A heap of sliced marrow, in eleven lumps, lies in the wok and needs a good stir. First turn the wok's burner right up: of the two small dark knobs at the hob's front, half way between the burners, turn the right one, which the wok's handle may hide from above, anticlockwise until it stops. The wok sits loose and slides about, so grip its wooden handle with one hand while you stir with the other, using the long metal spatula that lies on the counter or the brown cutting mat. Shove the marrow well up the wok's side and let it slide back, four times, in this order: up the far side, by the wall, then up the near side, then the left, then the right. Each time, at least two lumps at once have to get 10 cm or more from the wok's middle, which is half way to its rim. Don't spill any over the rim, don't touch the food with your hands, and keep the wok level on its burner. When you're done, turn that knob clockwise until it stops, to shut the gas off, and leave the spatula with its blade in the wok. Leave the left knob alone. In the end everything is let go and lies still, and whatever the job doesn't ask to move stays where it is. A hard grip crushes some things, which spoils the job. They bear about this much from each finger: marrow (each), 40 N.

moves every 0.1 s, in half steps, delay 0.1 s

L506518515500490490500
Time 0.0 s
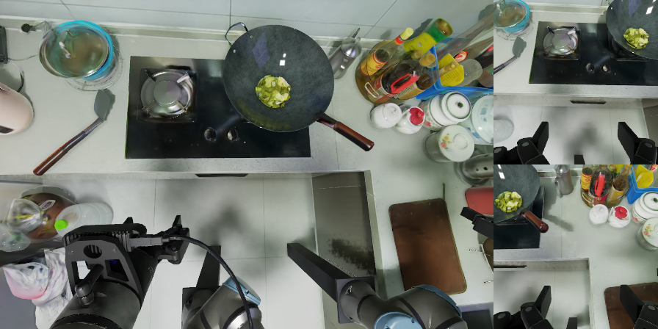C580 R642610241500588548600500501088 L462613239501588547600497503088

L514536528499480480500
L528572554498462460500
L535592570496452448500
L541608583493444440500
L541606583491444441500
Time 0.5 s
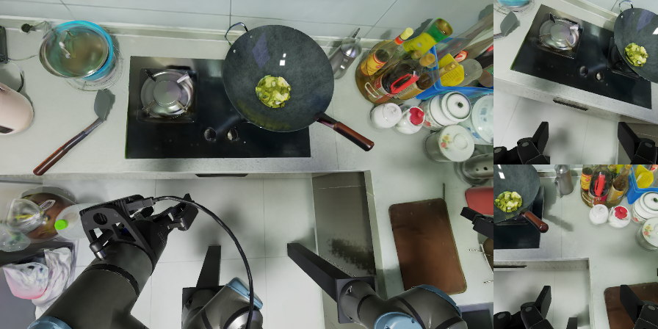C580 R642610241500588548600500501088 L467626249513587548592472528088

L540606581487446439493
L540604581485446438493
L540604581479448438485
L542604581477448439491
L540604579473450439483
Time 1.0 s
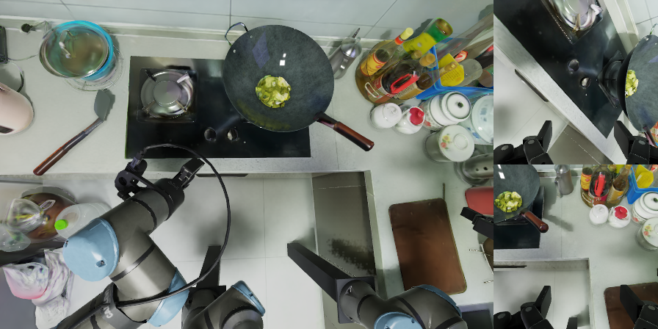C580 R642610241500588548600500501088 L476650268533582547549442565076

L540604579473450439491
L540604579469452440484
L542604579467454440493
L540604581461456441493
L538604581459458441500
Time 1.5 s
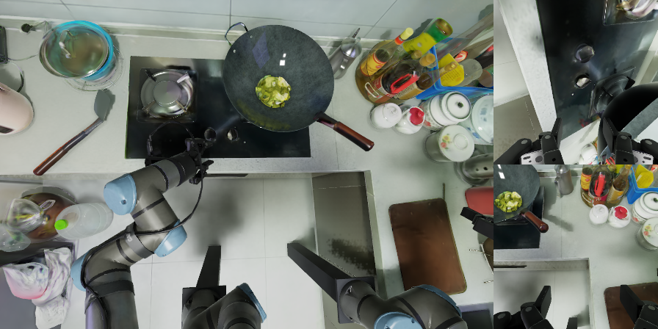C580 R642610241500588548600500501088 L484672284551573546497449586056

L539604583455460442500
L540604581455460444500
L534584568463468455500
L526566549471476466500
L512530525485490482500
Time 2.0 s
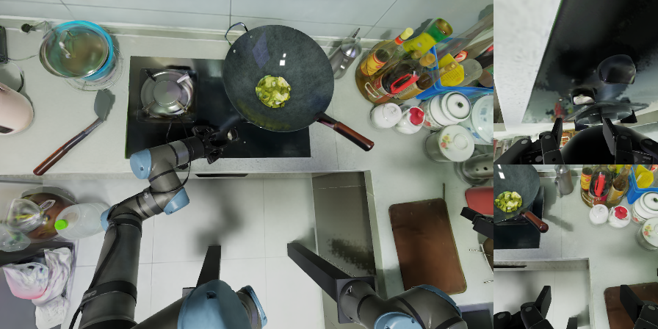C580 R642610241500588548600500501088 L494696303568560542452493587056

L506514511493496493500
hold
hold
hold
hold
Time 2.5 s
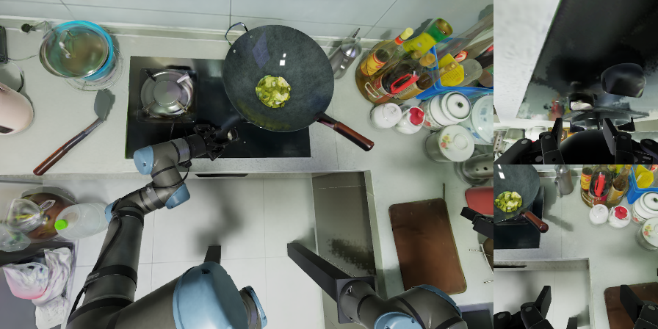C580 R642610241500588548600500501088 L495699305570559541449500586056

L505504503
L509510505
L518518511
L524524515
L529528518
L529528516
